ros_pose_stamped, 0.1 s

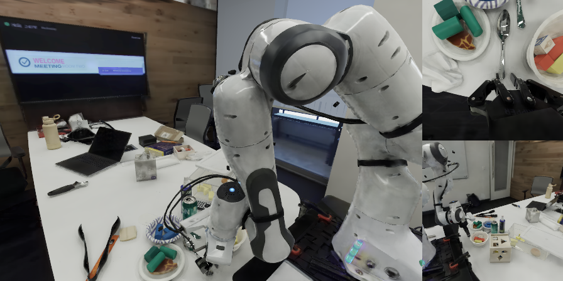R 325 244 24, 23 -2 -97, -4 -100 1, 38. Camera -39 578 640, 71 -62 -33, -65 -76 2
pose: {position: {x: 0.3252, y: 0.2437, z: 0.0240}, orientation: {x: 0.993, y: -0.017, z: 0.115, w: 0.008}}
gripper: {position: 0.0376}

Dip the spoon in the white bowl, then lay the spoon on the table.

pose: {position: {x: 0.3256, y: 0.2492, z: 0.0160}, orientation: {x: 0.993, y: -0.036, z: 0.112, w: 0.001}}
gripper: {position: 0.0373}
